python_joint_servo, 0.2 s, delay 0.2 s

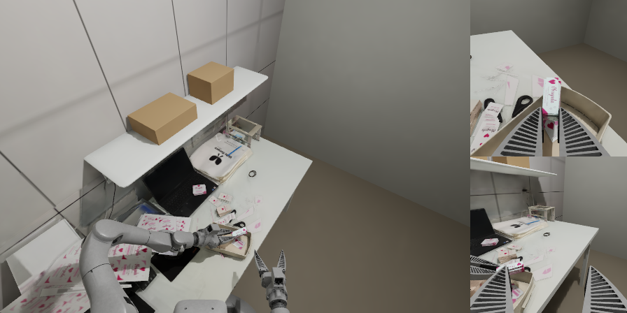R joints -126 6 8 -164 4 -16 8, 347 -258 236, 94 0 -33, 0 -100 -1, 119. L joints -46 40 143 -111 -80 -14 8, 490 -84 109, 35 -75 -56, -91 -42 0, 24. Camera -63 -61 1311, 70 -3 -72, -1 -100 3
right.servo_j([-2.208, 0.104, 0.136, -2.857, 0.067, -0.287, 0.146])
right.gripper.move(0.119)
left.servo_j([-0.801, 0.700, 2.495, -1.935, -1.388, -0.237, 0.131])
left.gripper.move(0.024)

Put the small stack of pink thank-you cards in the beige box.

left.servo_j([-0.742, 0.616, 2.465, -1.602, -1.326, -0.313, -0.296])
left.gripper.move(0.010)
